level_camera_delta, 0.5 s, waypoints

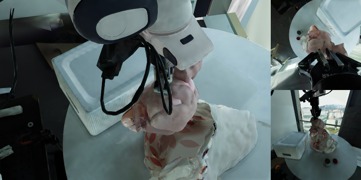R 71 501 303, 13 99 -3, 21 0 98, 30. Camera 890, 0 86 50, 100 0 0

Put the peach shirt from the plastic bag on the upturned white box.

R469501552500500500470
